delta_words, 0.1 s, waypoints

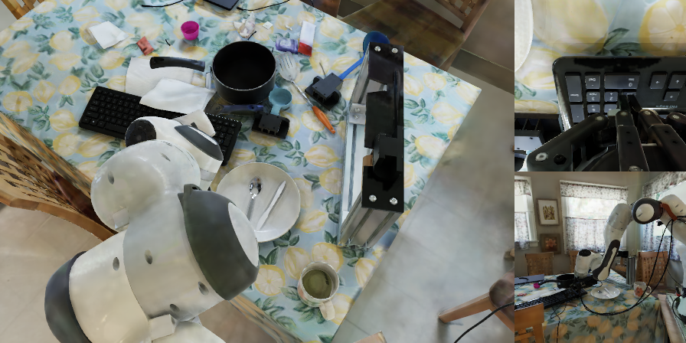R -142 912 546, 20 86 47, -95 5 32, 0. Camera 971, 0 89 45, 100 0 0

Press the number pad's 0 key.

R right 5 up 3 near 7 tipaway 0 open 1
